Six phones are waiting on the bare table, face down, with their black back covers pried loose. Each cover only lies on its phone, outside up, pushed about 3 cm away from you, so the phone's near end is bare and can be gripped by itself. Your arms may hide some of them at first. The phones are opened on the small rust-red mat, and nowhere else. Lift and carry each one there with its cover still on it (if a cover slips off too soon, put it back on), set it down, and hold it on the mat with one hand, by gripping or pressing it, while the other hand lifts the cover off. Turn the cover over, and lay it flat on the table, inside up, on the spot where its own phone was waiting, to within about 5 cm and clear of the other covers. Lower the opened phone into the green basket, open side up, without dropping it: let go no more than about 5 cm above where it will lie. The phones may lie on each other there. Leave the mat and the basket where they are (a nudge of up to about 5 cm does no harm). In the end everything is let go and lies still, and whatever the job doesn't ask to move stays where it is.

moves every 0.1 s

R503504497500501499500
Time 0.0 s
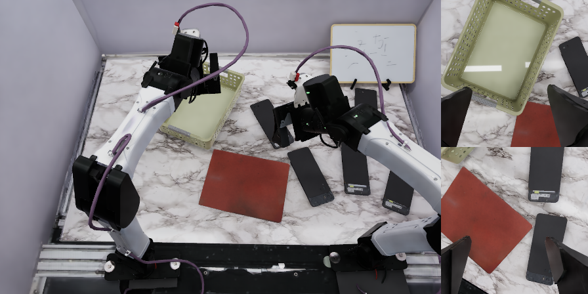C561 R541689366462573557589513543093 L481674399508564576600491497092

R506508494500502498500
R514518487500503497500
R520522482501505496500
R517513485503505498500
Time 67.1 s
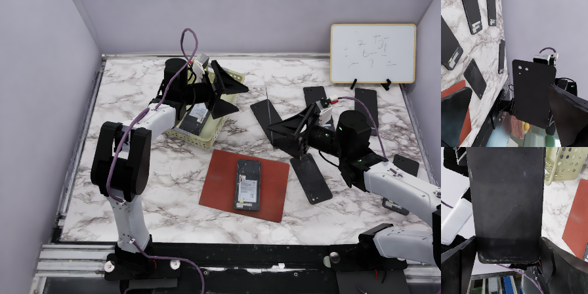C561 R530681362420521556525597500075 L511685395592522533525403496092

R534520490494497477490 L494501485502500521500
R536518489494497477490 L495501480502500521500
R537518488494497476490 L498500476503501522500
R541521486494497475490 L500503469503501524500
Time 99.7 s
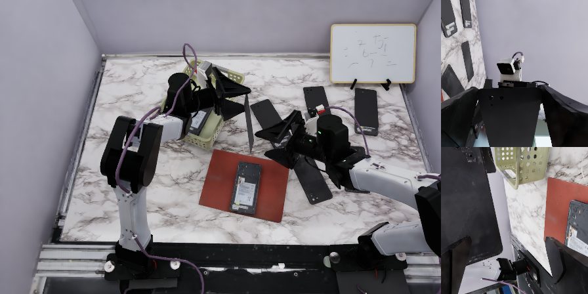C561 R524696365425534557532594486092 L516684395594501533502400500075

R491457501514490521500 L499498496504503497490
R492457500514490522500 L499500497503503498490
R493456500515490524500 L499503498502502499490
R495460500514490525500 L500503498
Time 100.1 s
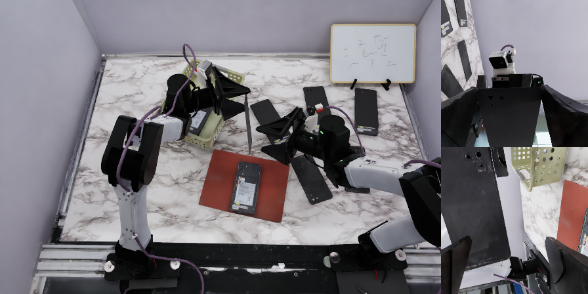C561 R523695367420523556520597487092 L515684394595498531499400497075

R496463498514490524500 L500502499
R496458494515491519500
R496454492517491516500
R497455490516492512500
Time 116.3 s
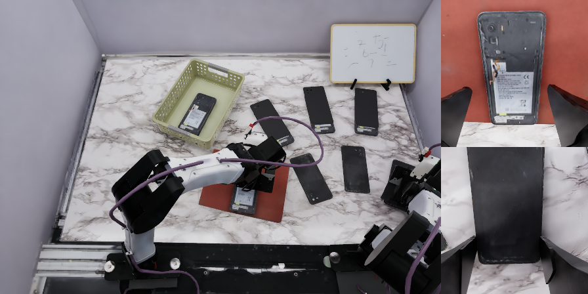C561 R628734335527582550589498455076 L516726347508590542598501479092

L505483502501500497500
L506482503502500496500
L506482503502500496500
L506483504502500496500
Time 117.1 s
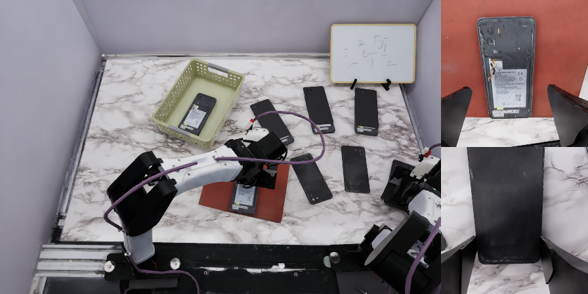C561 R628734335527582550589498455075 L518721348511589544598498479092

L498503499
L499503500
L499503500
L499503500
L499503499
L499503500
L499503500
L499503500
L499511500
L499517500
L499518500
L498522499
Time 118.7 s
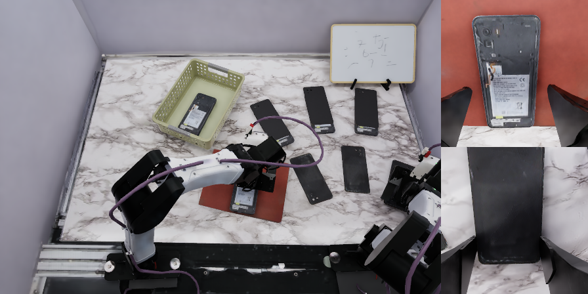C561 R627734335527582550589498455075 L518727347511589543598499479092

L499515500
L499514500
L499515500
L499514500
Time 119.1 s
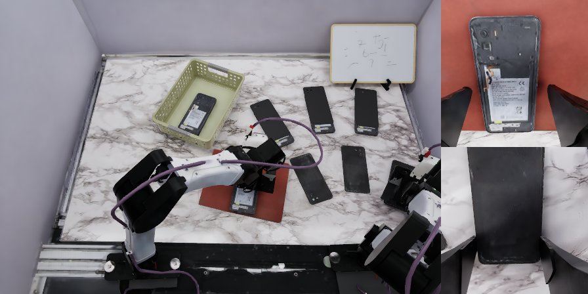C561 R627734335527582550589498455075 L518729348511589544598498479092

L498513499
L498510500
L498508500
L498508499
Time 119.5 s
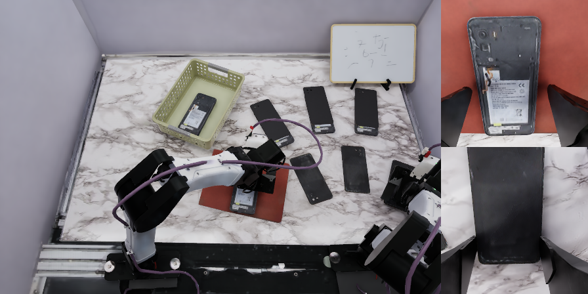C561 R627734335527582550589498455075 L518730348511589544598498479092

L498508499
L498508499
L498505500
L499502500
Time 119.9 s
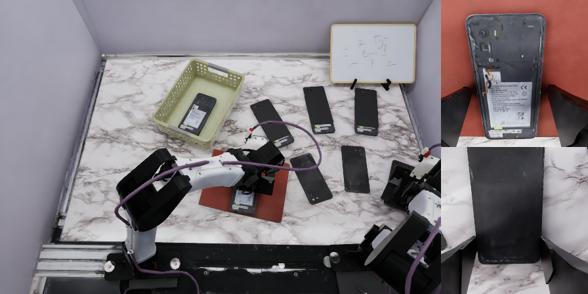C561 R627734335527582550589498455075 L518732347510590543598499479092

hold
hold
hold
R500500500500500500518 L500499500500500500469
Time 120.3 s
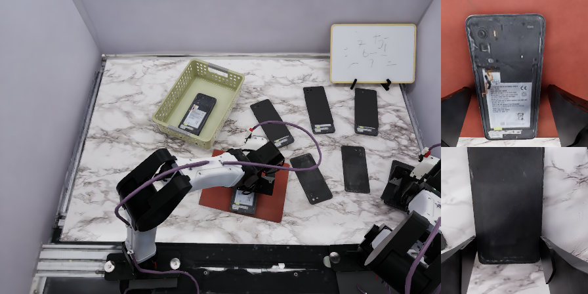C561 R627734335527582550589498455076 L518732347511589543598499479088

R500500500500500500518 L500499500500500500469
R500500500500500500516 L500499500500500500478
L500499500500500500487
L500499500500500500487
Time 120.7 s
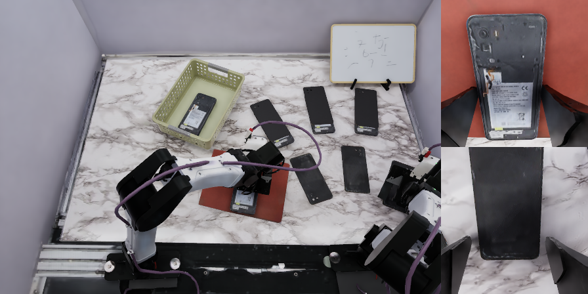C561 R627734335527582550589498455092 L518732347510589543598499479075

L500499500500500500487
hold
R500499500
hold
R500489500 L500492500
R500480500 L500485500
R500467502 L500465500
R501456506502498499500 L500446501
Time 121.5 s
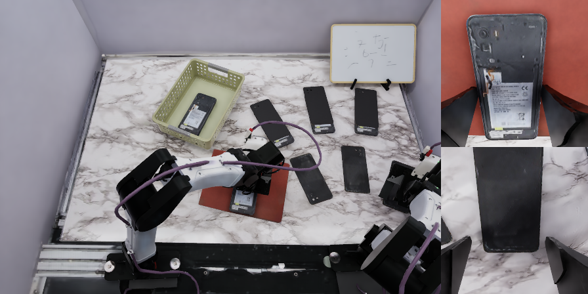C561 R627730335527582550589498455092 L517731347508590542598501479075

R495462509502495499500 L502432507
R485474509502492501500 L506426513502502496490
R478484510501490502500 L503430515502502497490
R470489516501488502500 L497442520500503499490
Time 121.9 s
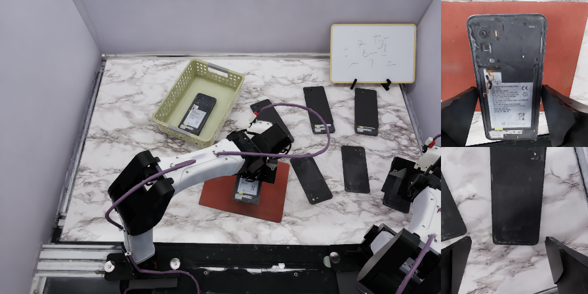C561 R624723337524582552592498461092 L519713350511589544597499477075

R466489523503487501500 L492449526
R465489527504488500500 L492453530499503500490
R466490527505491500500 L494463534499504500490
R467490529505493500500 L496475535499505501490
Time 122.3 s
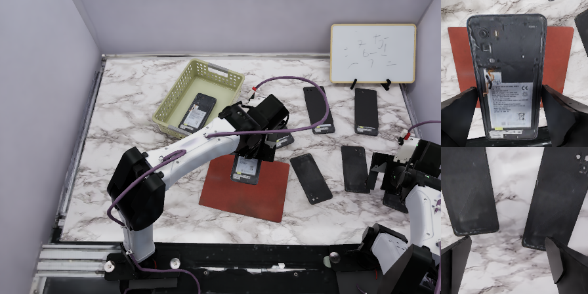C561 R612723343513582556597500477092 L518700360512589545597498477075

R470490529506495499500 L496485533498505502490
R469491532507495499500 L497490534498505501490
R468490534507496499500 L498490537499505500490
R466489536508495499500 L499489540500505499490
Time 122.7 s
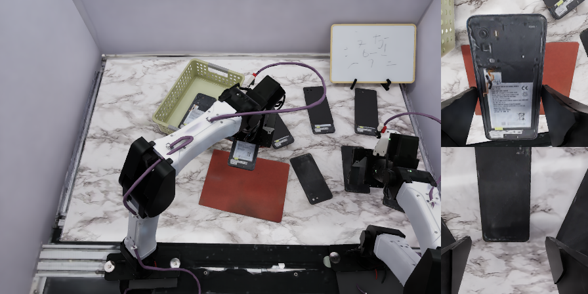C561 R600724348506582557599500489092 L517700370511590542597501474075

R477488531508498499500 L500489531501504498490
R477485534509498500500 L500490531501504498490
R474484536509498500500 L499490531501505498490
R465484540509494500500 L500489540501505497490
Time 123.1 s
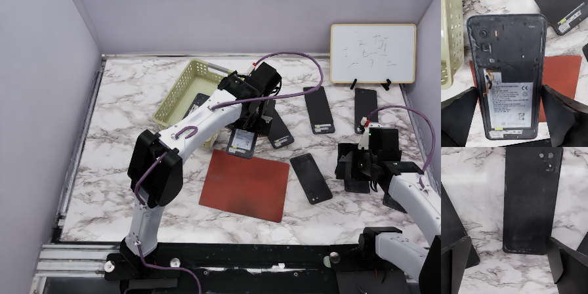C561 R592724354502581558600500496092 L517700378512590542596501471075

R471485534509496500500 L499490533501503497490
R472485534509496501500 L493491532501503498490
R470485535510496501500 L490491531500504498490
R461485539509493501500 L488488537501505498490
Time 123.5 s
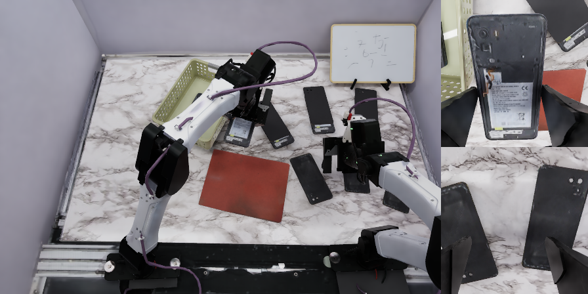C561 R583724360497580560600500505092 L515700388513590541595501470075

R469486533509495501500 L490489532502504497490
R469485533509495501500 L482491531501504498490
R468485534509495502500 L478491529500504498490
R460486537509493502500 L475489536501505498490
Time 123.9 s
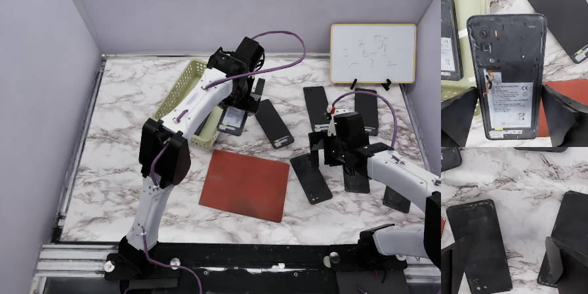C561 R574724367492579561599499513092 L510700397513590541595501468075

R465486533509494502500 L478489532502504497490
R465487532509494502500 L473491528501504498490
R463486533509494502500 L471491524501505498490
R457487537509492502500 L469490528502506498490
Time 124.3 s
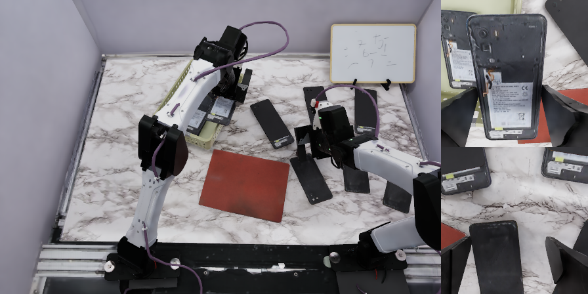C561 R564724373487577562598500521092 L501700406514590540594501466075

R464487532508494502500 L475490523502505497490
R465490530508493502500 L470493521502505498490
R466492528508492502500 L470495515501505498490
R464493529508490502500 L472495514502506497490
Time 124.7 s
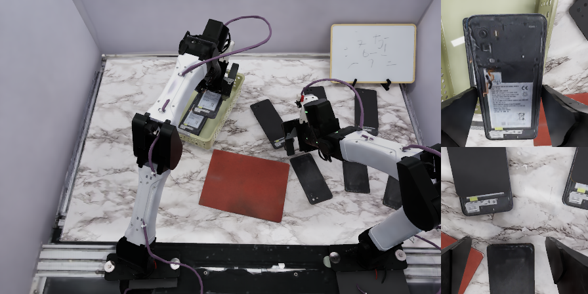C561 R556725379483576563596499527092 L492700412514590540593501465075

R468493524507491502500 L477495512502505497490
R473492521507492502500 L480497509502504497490
R475490519508492502500 L485495507503504497490
R475491518507492502500 L488493506504504496490
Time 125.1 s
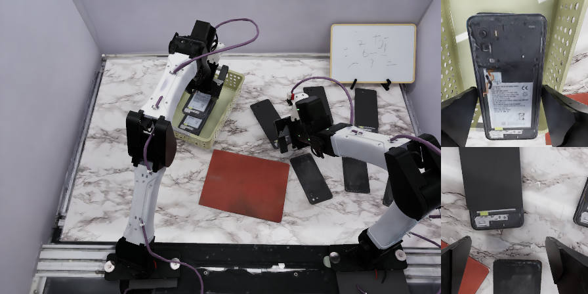C561 R551727383480575563595498532092 L485705413513592536593501463075

R476492516507492502500 L489487506506504496490
R478491515506493503500 L490479508508503495490
R480490514506494503500 L492472510510503495490
R481490513506495503500 L493468510510503494490
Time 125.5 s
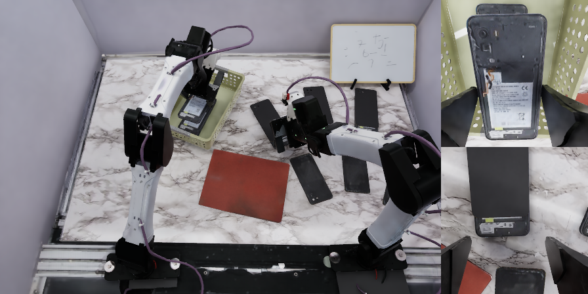C561 R549728385478574563593498536092 L481709412513593534592501461075

R482490513506496503500 L493469510510502494490
R483491512505496502500 L492473508509502495490
R484491511505497502500 L493474507508502495490
R484490510505497502500 L496474507508502495490
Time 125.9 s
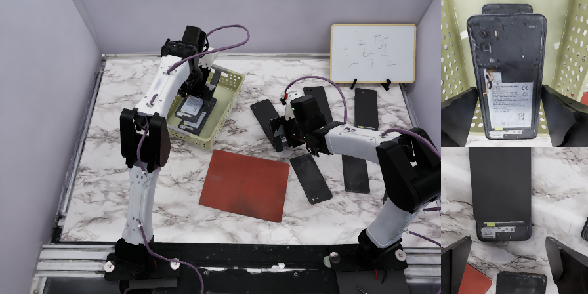C561 R548728385477574563593498536092 L479709412514593534592501460075

R485490509505497502500 L499472507508501495490
R486489509505497502500 L500472507508501495490
R487489509505497502500 L500472506508501495490
R488490509505497502500 L500472506508501495490
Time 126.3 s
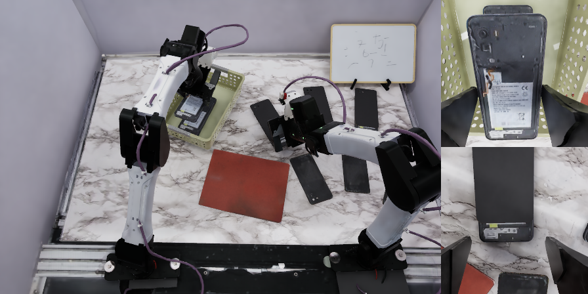C561 R547727386476573564593498537092 L479707413516592535592500460075

R489490509504498502500 L500474506507501496490
R493494506503499502500 L500481506506500497490
R496497503 L500492504503500499490
L501501503
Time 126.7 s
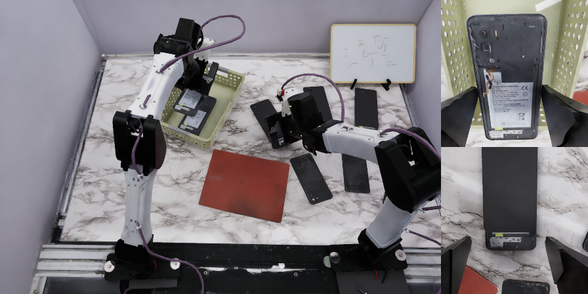C561 R544725388474570566592498538092 L479701414519589541591500460075

R500501498 L501504501
R500502498 L501504501
R501502498 L501504501
R501502498 L501504501
R501502498 L501504501
R501502498 L501504501
R501502498 L501504501
R501502498 L501504501
R501502498 L501504501
R501502498 L500505500
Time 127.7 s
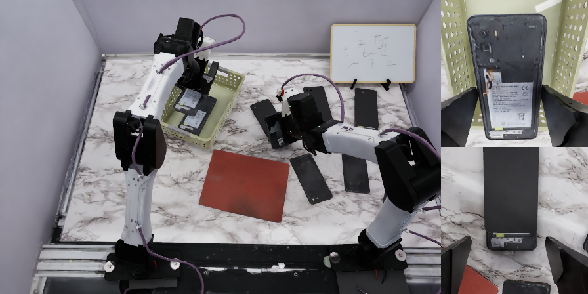C561 R544725388474570566592498539092 L479700414519589542591500459075

R501502498 L500505500
R501502498 L500503499
R501502499
R501502499
R501502499
R502508500 L500508500
R502513502 L501516500
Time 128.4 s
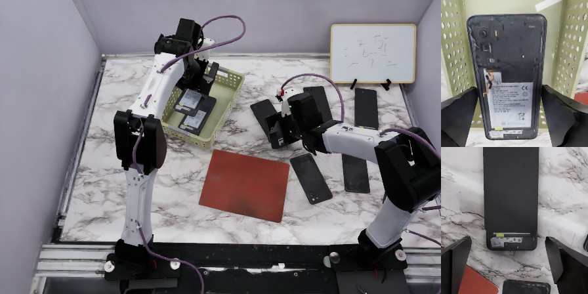C561 R544726388474570566592499539092 L479702415519589541591500459075

R502520502 L501531500
R502523503500501500500 L500543499
R502516504 L501533499
R501508505 L502524503503500499490
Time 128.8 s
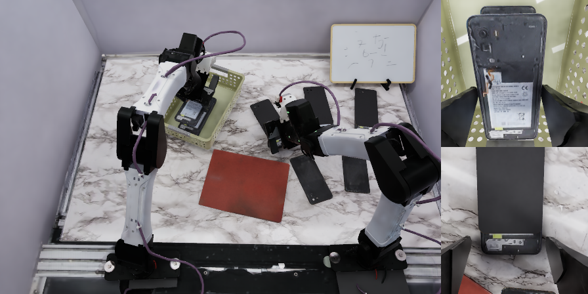C561 R545733387474572564592498539092 L479714413518591537591499460075

R501502506 L503516507505501498490
R501500506 L502519505504500498490
R502502504 L501516501
R502502503 L501514501
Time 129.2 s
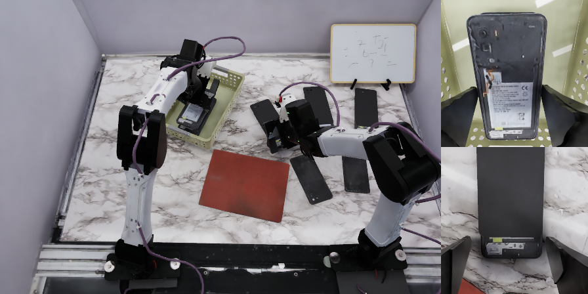C561 R544733388474571565592499539092 L479720415518590539591499459075

R502502503 L501512501
R502501503 L501513500
R503501502 L500513498
R503501502 L500513498
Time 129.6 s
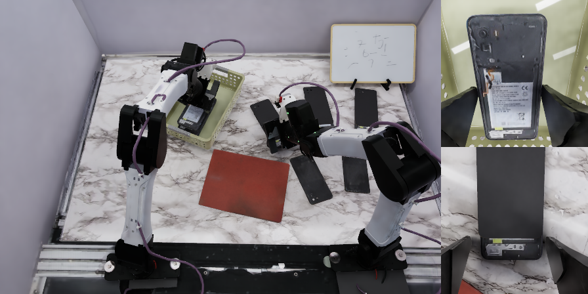C561 R544733388474571566592499539092 L479722415519589541591499459075

R502500502 L500511497
L500512497
L500513497
L499513495
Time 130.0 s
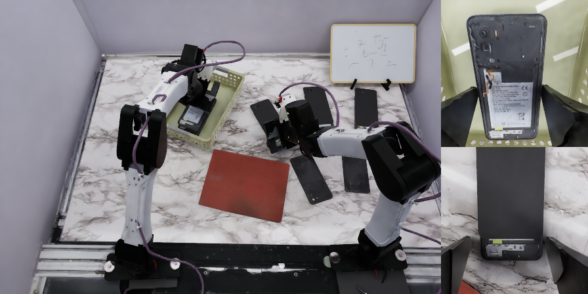C561 R544733388473571566592499539092 L479724416519589542591499459075

L499512495
L499510495
L499508496
L499508495
